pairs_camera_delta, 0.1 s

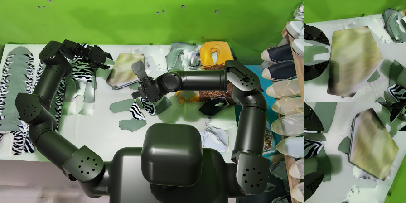R -39 -55 1212, -18 -3 98, 88 -46 14, 85. L -218 -194 1262, 49 13 86, -32 95 4, 31. Camera 1207, 0 -32 -95

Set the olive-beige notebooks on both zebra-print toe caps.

R: position x=-9 y=-19 z=+9 rotation rx=+6.3 ry=-4.4 rz=+0.4 grip=+9 | L: rotation rx=-0.1 ry=-0.1 rz=+0.0 grip=-1
